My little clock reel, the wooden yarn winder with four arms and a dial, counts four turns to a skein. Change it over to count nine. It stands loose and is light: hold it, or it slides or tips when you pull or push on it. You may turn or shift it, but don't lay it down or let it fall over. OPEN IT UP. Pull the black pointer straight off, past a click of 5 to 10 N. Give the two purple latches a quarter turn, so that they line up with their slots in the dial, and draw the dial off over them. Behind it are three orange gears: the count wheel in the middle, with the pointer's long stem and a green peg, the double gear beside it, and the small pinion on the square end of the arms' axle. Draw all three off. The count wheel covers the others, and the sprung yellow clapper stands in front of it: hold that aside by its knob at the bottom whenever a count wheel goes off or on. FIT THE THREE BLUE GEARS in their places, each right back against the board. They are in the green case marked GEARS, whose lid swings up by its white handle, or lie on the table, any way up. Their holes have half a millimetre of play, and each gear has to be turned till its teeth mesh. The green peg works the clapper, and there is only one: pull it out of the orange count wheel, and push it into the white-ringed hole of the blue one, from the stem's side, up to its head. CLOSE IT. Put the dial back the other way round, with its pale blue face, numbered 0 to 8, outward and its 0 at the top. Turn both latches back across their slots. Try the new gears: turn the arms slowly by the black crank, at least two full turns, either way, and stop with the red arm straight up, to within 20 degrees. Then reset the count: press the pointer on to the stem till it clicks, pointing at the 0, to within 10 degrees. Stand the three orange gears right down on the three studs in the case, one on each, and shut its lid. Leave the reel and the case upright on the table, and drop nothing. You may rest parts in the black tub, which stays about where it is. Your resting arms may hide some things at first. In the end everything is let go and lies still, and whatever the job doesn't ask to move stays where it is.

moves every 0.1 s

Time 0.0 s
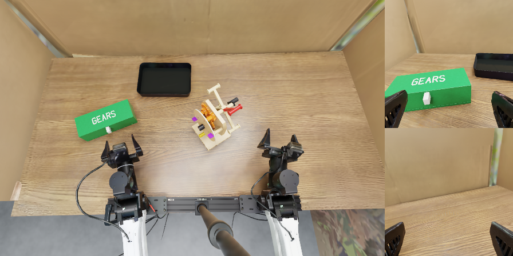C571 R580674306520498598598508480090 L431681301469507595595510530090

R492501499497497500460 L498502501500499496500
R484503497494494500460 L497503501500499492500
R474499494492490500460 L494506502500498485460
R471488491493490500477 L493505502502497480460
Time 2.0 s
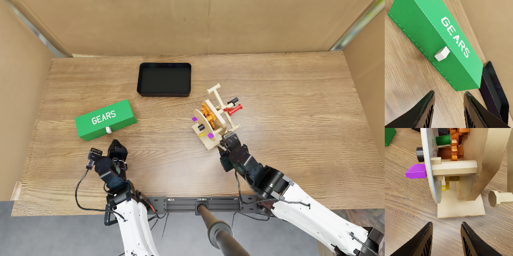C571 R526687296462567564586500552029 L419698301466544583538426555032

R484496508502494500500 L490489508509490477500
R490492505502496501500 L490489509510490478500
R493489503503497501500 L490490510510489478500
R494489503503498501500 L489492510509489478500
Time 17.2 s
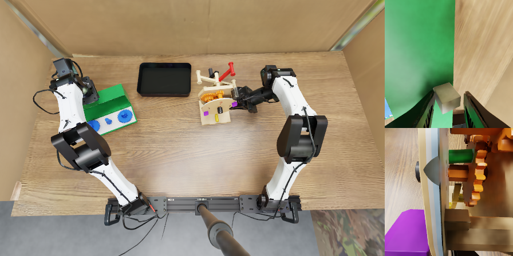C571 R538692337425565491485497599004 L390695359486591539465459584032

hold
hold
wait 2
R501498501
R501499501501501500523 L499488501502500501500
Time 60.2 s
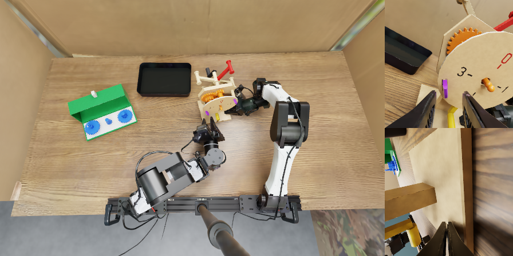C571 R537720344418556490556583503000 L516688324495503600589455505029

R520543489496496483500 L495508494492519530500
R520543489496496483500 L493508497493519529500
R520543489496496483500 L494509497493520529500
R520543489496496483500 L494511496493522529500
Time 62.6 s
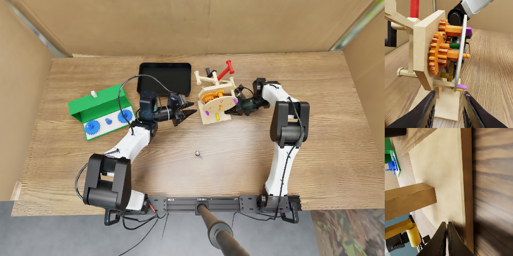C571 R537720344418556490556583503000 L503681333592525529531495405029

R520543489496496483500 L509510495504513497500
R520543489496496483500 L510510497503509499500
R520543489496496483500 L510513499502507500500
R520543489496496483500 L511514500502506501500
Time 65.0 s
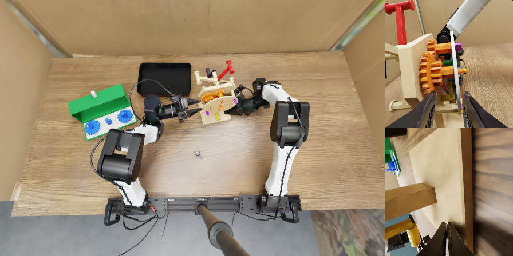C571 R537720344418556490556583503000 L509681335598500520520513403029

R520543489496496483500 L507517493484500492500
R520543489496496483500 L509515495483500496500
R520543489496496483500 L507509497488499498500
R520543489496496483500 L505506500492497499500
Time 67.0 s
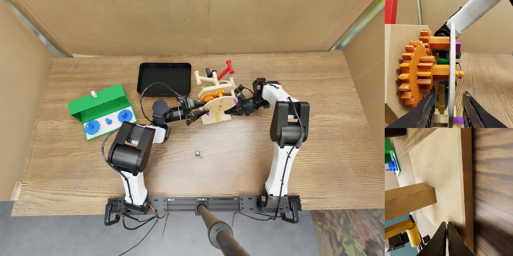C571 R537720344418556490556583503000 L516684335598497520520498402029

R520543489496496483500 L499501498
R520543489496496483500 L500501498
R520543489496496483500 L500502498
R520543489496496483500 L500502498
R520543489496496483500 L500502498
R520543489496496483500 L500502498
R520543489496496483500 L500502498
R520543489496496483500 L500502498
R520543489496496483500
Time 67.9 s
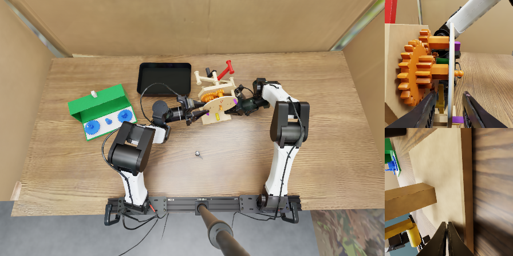C571 R537720344418556490556583503000 L516685334598497520520498402029

R520543489496496483500
R520543489496496483500
R520543489496496483500 L500500500500501500492
R520543489496496483500 L500500500500501500492
R520543489496496483500 L500500500500500500484
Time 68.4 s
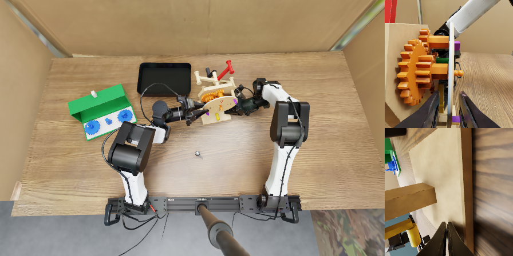C571 R537720344418556490556583503000 L516685334598497520520498402019

R520543489496496483500 L500500501500500500486
R520543489496496483500 L500500501500500500489
R520543489496496483500 L500500501500500500493
R520543489496496483500 L500500501500500500496
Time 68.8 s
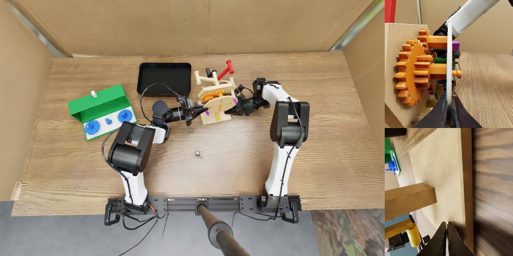C571 R537720344418556490556583503000 L516685334598497520520498402004

R520543489496496483500
R520543489496496483500
R520543489496496483500
R520543489496496483500
R520543489496496483500
R520543489496496483500
R520543489496496483500
R520543489496496483500
R520543489496496483500
R520543489496496483500
R520543489496496483500 L500500499
R520543489496496483500 L501500497
R520543489496496483500 L501500495
R520543489496496483500 L501500492
R520543489496496483500 L503500485
R520543489496496483500 L504500479
R520543489496496483500 L505500474
R520543489496496483500 L507500469
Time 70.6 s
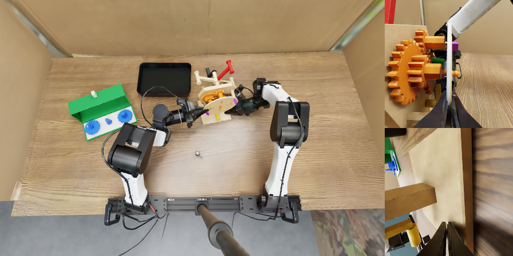C571 R537720344418556490556583503000 L516685332597497524524499403004

R520543489496496483500 L500497466498503501496
R520543489496496483500 L494494462496504501496
R520543489496496483500 L481488461494503500496
R520543490497496483500 L470484458492504500496
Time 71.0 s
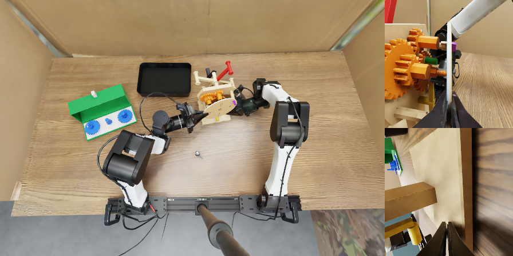C571 R536719343417555490555584502000 L514683327595499531531493405004

R521545491498496482500 L466483461492504499496
R524549492498495480500 L500500500500500500496
R523543494498496482500 L500500500500500500496
R525545494499496481500 L505502505
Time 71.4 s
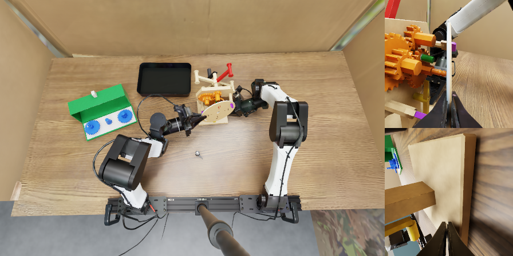C571 R535720343417555489555584502000 L513684325595500530530488405004

R524543494498497482500 L500498502
R524543494498497482500 L500498502
R524543494498497482500 L499498502
R524543494498497482500 L499498502
R524543494498497482500 L499499503503502500496
R524543494498497482500 L499499504504505500496
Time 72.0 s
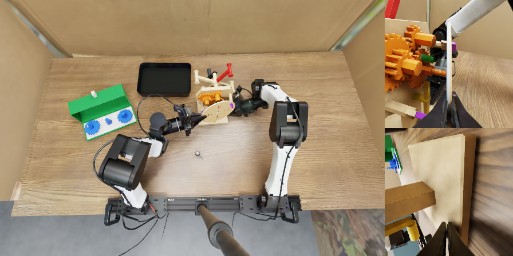C571 R535720343417555489555584502000 L513684325596500529529489405004

R524543494498497482500 L499499504504508500496
R524543494498496482500 L499499501504509500496
R524543494498497482500 L500499499505509500496
R524543494498497482500 L500499497505510500496
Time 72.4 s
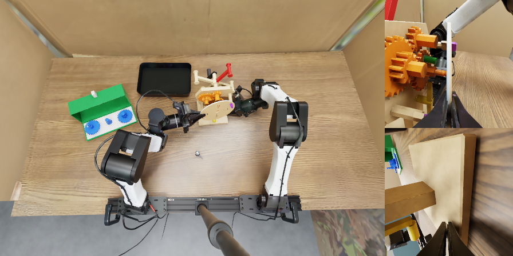C571 R535720343417555489555584502000 L512684327597499523522492403004

R524543494498497482500 L500499496505510500496
R524543494498497482500 L500499494506511500496
R524543494498497482500 L501499491506512501496
R524543494498497482500 L501499489506513501496
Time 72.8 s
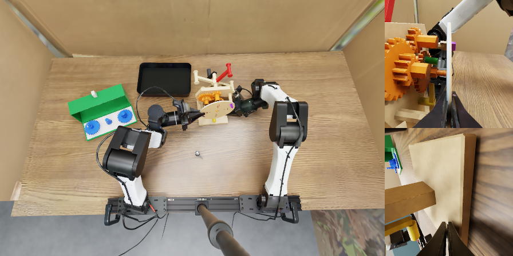C571 R535720343417555489555584502000 L512684329599498517516495401004

R524543494498497482500 L502498485505512500496
R524543494498497482500 L502499483504510500496
R524543494498497482500 L502499484503508500496
R524543494498497482500 L502498485503508500496
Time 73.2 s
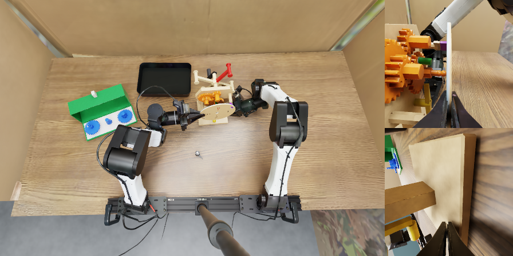C571 R535720343417555489555584502000 L512684327599498511511497401004

R524543494498497482500 L501498488502506500496
R524543494498497482500 L501499491502504500496
R524543494498497482500 L501499493502503500496
R524543494498497482500 L501499494
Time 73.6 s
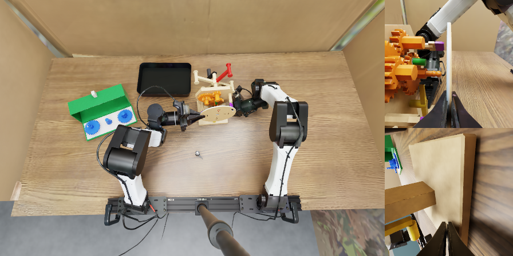C571 R535720343417555489555584502000 L512684326600498508508498400004

R524543494498497482500 L501499494
R524543494498497482500 L500499495
R524543494498497482500 L500499496
R524543494498497482500 L500500497
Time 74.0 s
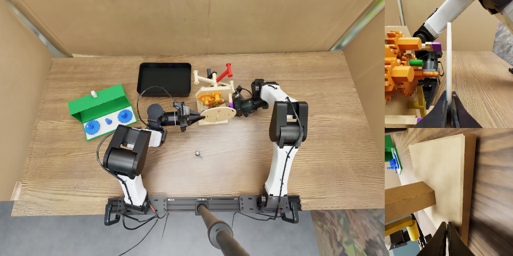C571 R535720343417555489555584502000 L512684325600498506506499400004

R524543494498497482500 L500500498
R524543494498497482500
R524543494498497482500
R524543494498497482500
R524543494498497482500 L500498500
R524543494498497482500 L500498500
R524543494498497482500 L500498500
R524543494498497482500 L500498500
R524543494498497482500 L500498500
R524543494498497482500 L500498500
R524543494498497482500 L500498500
R524543494498497482500 L500498500
R524543494498497482500 L500498501
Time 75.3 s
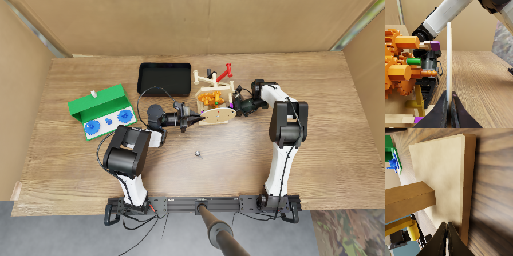C571 R535720343417555489555584502000 L512684324600498506506499400004

R524543494498497482500
R524543494498497482500
R524543494498497482500
R524543494498497482500 L492497495499499500496
R524543494498497482500 L483495488497498500496
R524543494498497482500 L471491486494495500496
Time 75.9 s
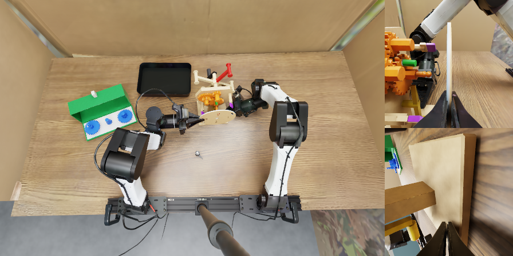C571 R535720343417555489555584502000 L510683321600498507507498400004

R524543494498497482500 L462489488490493500496
R524543494498497482500 L464491492488494500496
R524543494498497482500 L464492490484493499496
R524543494498497482500 L462494489480491498496
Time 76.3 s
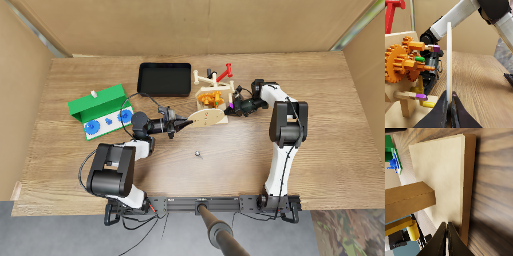C571 R535720343417555489555584502000 L498678317599499517517489402004

R524543494498497482500 L472496491484494498496
R524543494498497482500 L475497493483493497496
R524543494498497482500 L475501493479492496496
R524543494498497482500 L473500494476489495496
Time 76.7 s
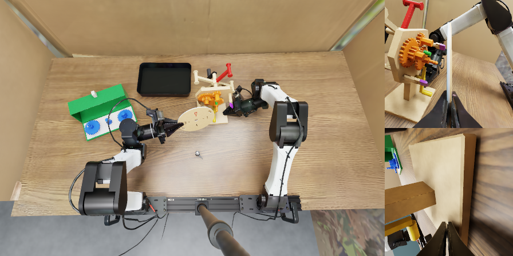C571 R535720343417555489555584502000 L490676314597500526525473407004

R524543494498497482500 L475499497476488494496
R524543494498497482500 L478501501475487493496
R524543494498497482500 L478503504475486492496
R524543494498497482500 L479505508475485492496
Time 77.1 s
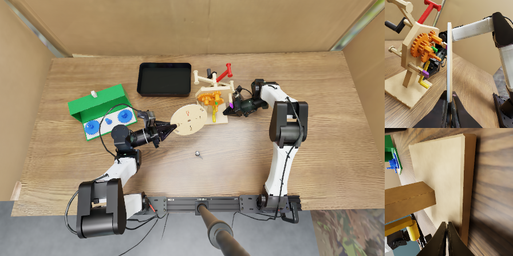C571 R535720343417555489555584502000 L484675312593501536532453418004

R524543494498497482500 L480505510474484492496
R524543494498497482500 L481506512475484491496
R524543494498497482500 L481505514477483491496
R524543494498497482500 L481507516476483490496
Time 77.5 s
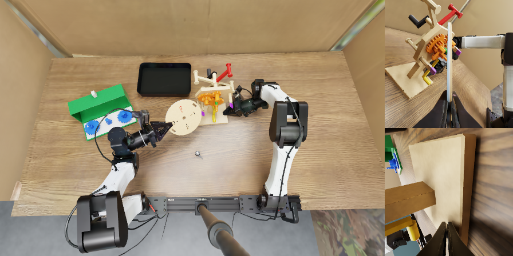C571 R535720343417555489555584502000 L480675314588504548538434436004

R524543494498497482500 L480507517476482490496
R524543494498497482500 L480507519476482490496
R524543494498497482500 L480506520477482490496
R524543494498497482500 L480504523478481490496
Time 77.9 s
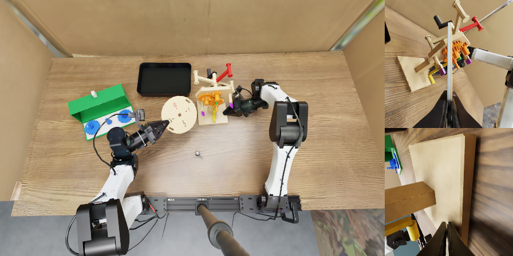C571 R535720343417555489555584502000 L476677317580510559539417460004

R524543494498497482500 L480501525479481490496
R524543494498497482500 L479497528481481490496
R524543494498497482500 L480493530483481490496
R524543494498497482500 L481492531483481490496
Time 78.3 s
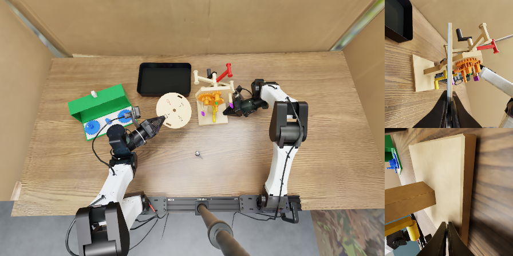C571 R535720343417555489555584502000 L472679323570517569536408486004

R524543494498497482500 L481492532482481490496
R524543494498497482500 L483492533483481490496
R524543494498497482500 L484493535483481489496
R524543494498497482500 L484496537482481489496
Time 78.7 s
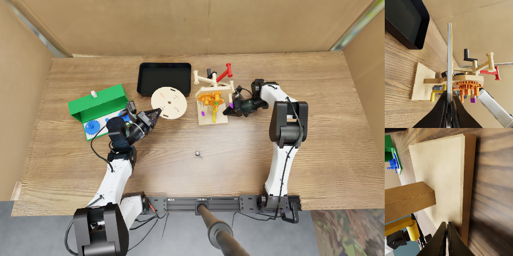C571 R535720343417555489555584502000 L468678330560525576528404509004

R524543494498497482500 L484500539481481488496
R524543494498497482500 L486499542481482488496
R524543494498497482500 L487499545481482488496
R524543494498497482500 L490502549482483488496
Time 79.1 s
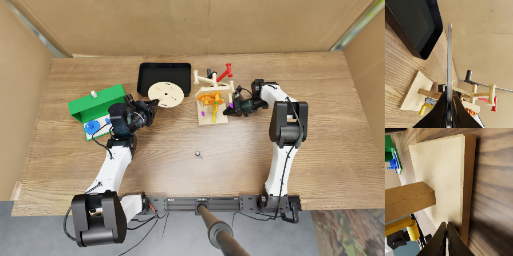C571 R535720343417555489555584502000 L466678341551535579515406532004

R524543494498497482500 L492504549484484489496
R524543494498497482500 L494506538487488491496
R524543494498497482500 L493511530491491493496
R524543494498497482500 L493514526493493495496
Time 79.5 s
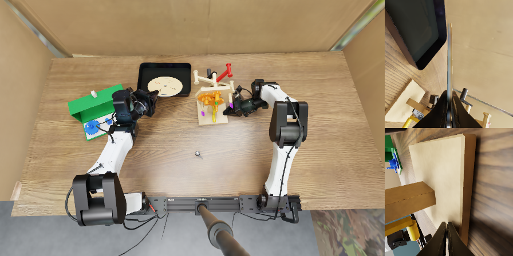C571 R535720343417555489555584502000 L465680351546541579504410544004

R524543494498497482500 L494516524494495496496
R524543494498497482500 L495510520497496497496
R524543494498497482500 L495507517499497498496
R524543494498497482500 L495507515
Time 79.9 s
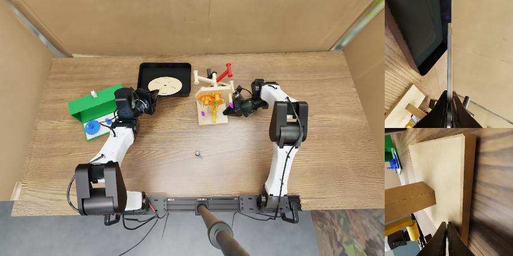C571 R535720343417555489555584502000 L464684354545542579501412547004

R524543494498497482500 L494509514
R524543494498497482500 L494510514
R524543494498497482500 L493511513
R524543494498497482500 L493511513
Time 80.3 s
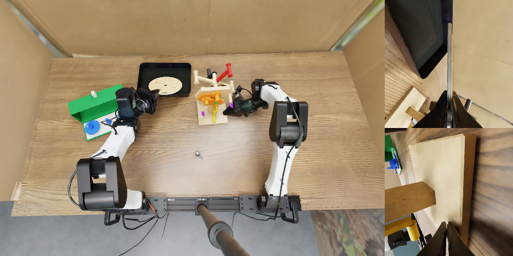C571 R535720343417555489555584502000 L464686356545542579501411546004

R524543494498497482500 L493511512
R524543494498497482500 L494509510
R524543494498497482500 L494506509
R524543494498497482500 L494505509
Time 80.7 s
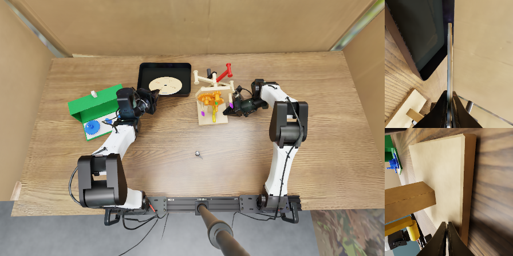C571 R535720343417555489555584502000 L464687357545542579501412547004

R524543494498497482500 L494505509
R524543494498497482500 L494505509
R524543494498497482500 L494505508
R524543494498497482500 L494502507
R524543494498497482500 L496498505
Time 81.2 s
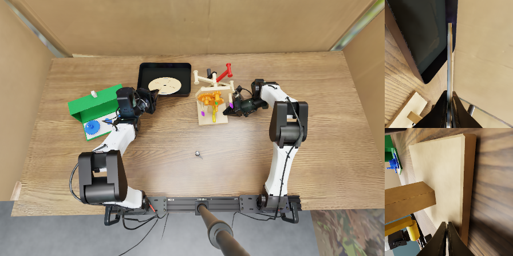C571 R535720343417555489555584502000 L463689358544543579500412548004

R524543494498497482500 L498497504
R524543494498497482500
R524543494498497482500
R524543494498497482500
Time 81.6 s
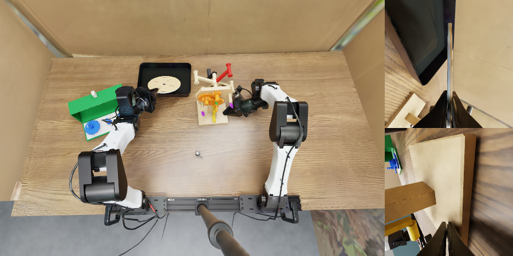C571 R535720343417555489555584502000 L462689359544543579499412547004

R524543494498497482500
R524543494498497482500
R524543494498497482500 L499512502
R524543494498497482500 L497523504499501500496
R524543494498497482500 L494535503497501500496
R524543494498497482500 L494537501496501500496
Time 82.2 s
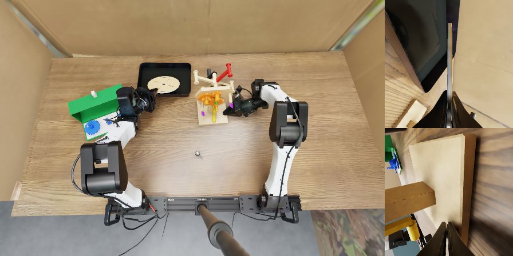C571 R535720343417555489555584502000 L460694362543542580498412547004

R524543494498497482500 L496527498
R524543494498497482500 L498524496
R524543494498497482500 L498522496
R524543494498497482500 L497524495
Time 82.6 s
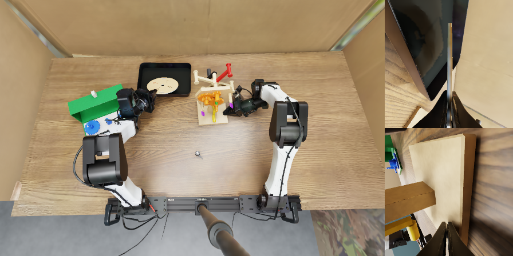C571 R535720343417555489555584502000 L458700363543541580498412547004

R524543494498497482500 L499522493498502501496
R524543494498497482500 L500519492
R524543494498497482500 L500518491498502501496
R524543494498497482500 L500521490496502501496
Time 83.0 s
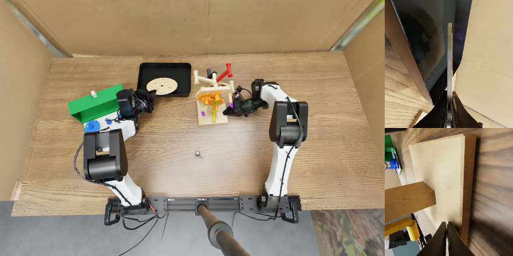C571 R535720343417555489555584502000 L457702364543541580498411546004

R524543494498497482500 L500522489496501501496
R524543494498497482500 L501521489497501501496
R524543494498497482500 L501521489497502501496
R524543494498497482500 L501521488496502501496
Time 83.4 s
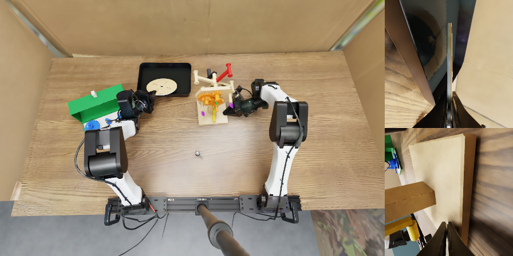C571 R535720343417555489555584502000 L457705365543541580498411546004

R524543494498497482500 L502518488496502501496
R524543494498497482500 L503514488497501501496
R524543494498497482500 L503513488497501501496
R524543494498497482500 L503514488496501501496
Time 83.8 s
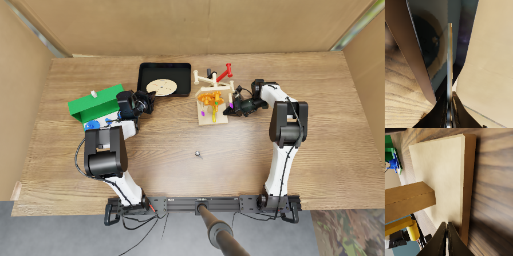C571 R535720343417555489555584502000 L456705365543541580498411546004

R524543494498497482500 L503514488496501501496
R524543494498497482500 L502510491497501501496
R524543494498497482500 L502506494
R524543494498497482500 L501503497
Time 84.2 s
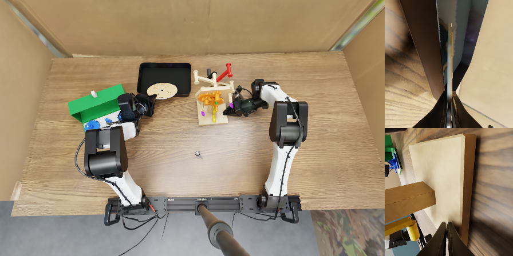C571 R535720343417555489555584502000 L457708362544543579499412548004

R524543494498497482500 L501501498
R524543494498497482500
R524543494498497482500
R524543494498497482500 L501502500
R524543494498497482500 L501504500
R524543494498497482500 L500504500500500500524
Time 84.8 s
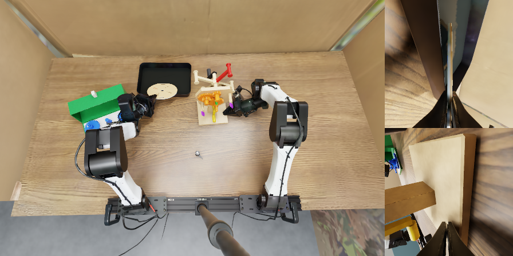C571 R535720343417555489555584502000 L457709362544543579500412548008

R524543494498497482500 L500504500500500500524
R525543494498497482500 L500504500500500500516
R524543494498497482500 L500503501
R524543494498497482500 L500503501
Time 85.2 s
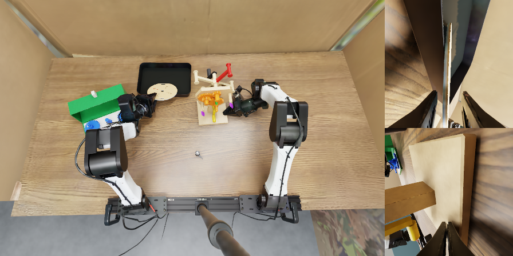C571 R535720343417555489555584502000 L457709362544543579500412548027

R524543494498497482500 L500503501
R524543494498497482500
R524543494498497482500
R524543494498497482500 L497496495
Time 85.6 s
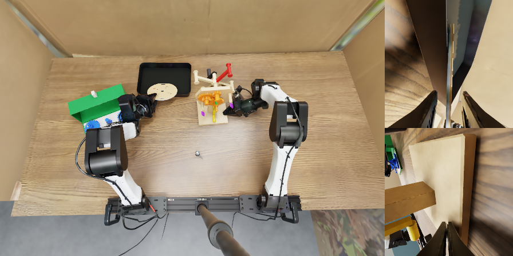C571 R535720343417555489555584502000 L457710362544544579500413549027

R524543494498497482500 L494493489
R524543494498497482500 L490488482
R524543494498497482500 L486478480
R524543494498497482500 L480470479502498502500
